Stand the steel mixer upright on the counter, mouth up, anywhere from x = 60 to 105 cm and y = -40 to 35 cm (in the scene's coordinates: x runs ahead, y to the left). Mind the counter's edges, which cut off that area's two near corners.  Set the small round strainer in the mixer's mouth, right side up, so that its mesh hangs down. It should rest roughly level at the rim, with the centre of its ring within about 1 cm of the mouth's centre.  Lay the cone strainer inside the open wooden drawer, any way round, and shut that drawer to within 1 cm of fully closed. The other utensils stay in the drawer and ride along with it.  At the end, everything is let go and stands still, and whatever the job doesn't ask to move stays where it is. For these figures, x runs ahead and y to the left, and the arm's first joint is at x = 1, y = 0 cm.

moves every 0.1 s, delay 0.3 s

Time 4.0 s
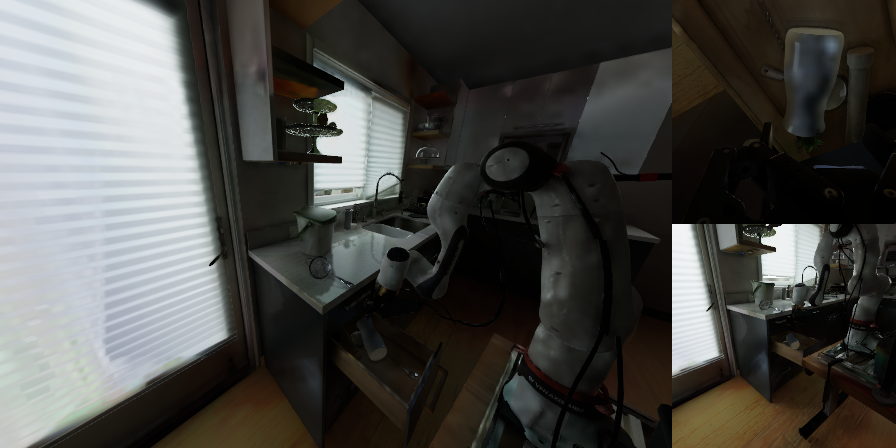C517 R547653412494596526404501474089e608499368

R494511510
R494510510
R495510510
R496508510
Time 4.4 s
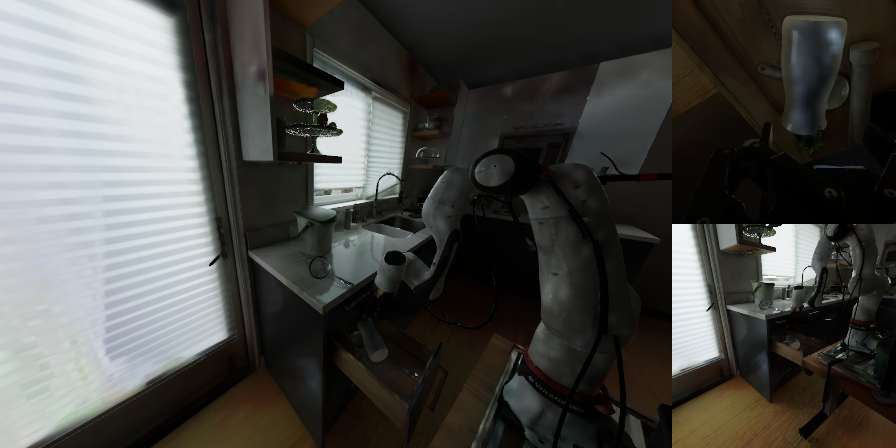C517 R546657414494596527403501475089e605502371

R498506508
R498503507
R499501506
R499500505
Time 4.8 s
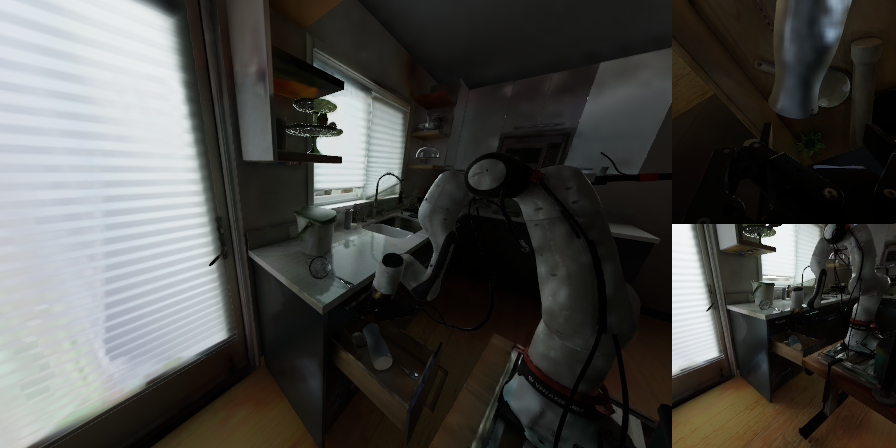C517 R545660415494596527403501475089e603504373

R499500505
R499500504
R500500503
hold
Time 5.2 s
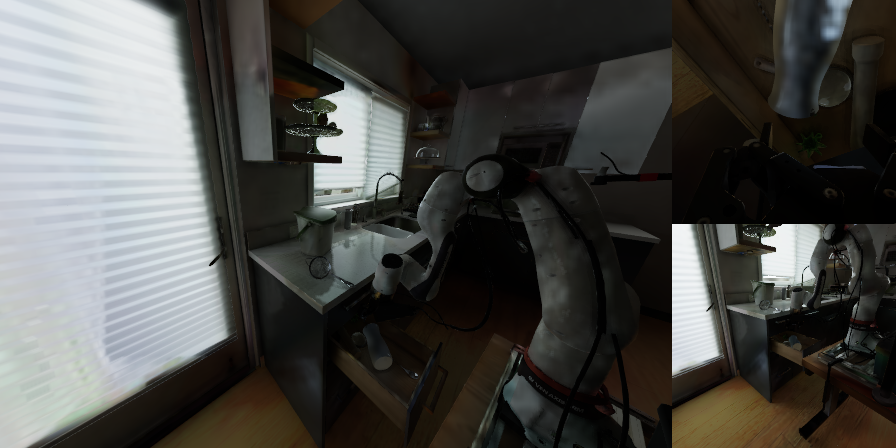C517 R545660416494596527403501476089e603505374

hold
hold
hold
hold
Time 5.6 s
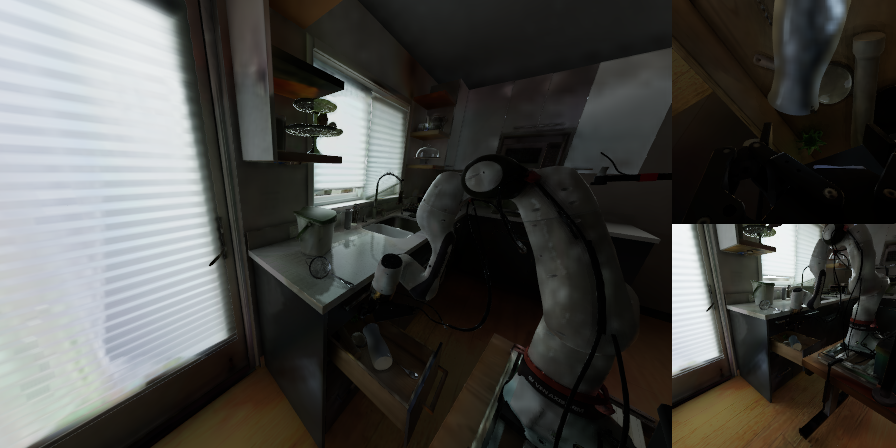C517 R544660417494596528403502476089e602505374

hold
R504509498494503501500
R508519496489506502500
R511528495484508503500
R512533494480508504500
R506544496482505505500
R500554499486503506500
